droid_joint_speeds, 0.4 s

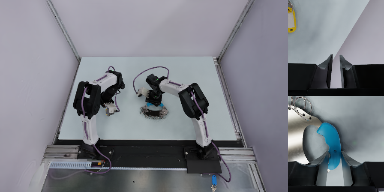R joints 36 124 89 -45 -10 -45, 333 -55 15, 3 23 -97, 99 -14 0, 27. L joints -18 116 82 -90 -29 117, 291 324 104, -31 60 -73, -47 58 67, 14. Camera -184 8 967, 52 2 -86, 1 -100 -1

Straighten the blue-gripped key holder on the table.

[0.00, 0.01, 0.02, -0.01, -0.01, -0.02, 0.48, 0.00, 0.00, 0.00, 0.00, 0.00, 0.00, 0.83]
